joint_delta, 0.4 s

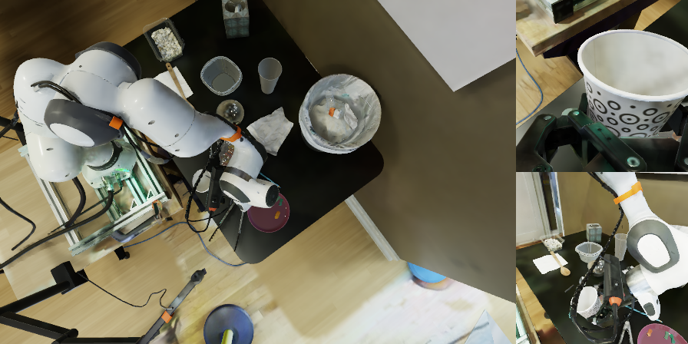R joints -14 38 -33 -114 17 100 -22, 275 -281 128, -48 50 -72, 65 76 9, 75. Camera 383 -440 1104, 8 10 -99, 86 -52 2

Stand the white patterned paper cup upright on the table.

R450685537731462260537499
